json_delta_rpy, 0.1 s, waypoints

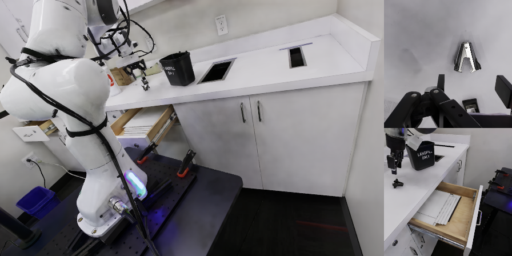R 625 514 101, 25 16 -95, -60 80 -2, 66. Camera -150 -498 356, 62 59 -51, 52 -80 -29

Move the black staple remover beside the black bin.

{"arm": {"position": {"x": 14.9, "y": 15.5, "z": -31.1}, "rotation": {"roll": 1.9, "pitch": -1.9, "yaw": 3.5}}}
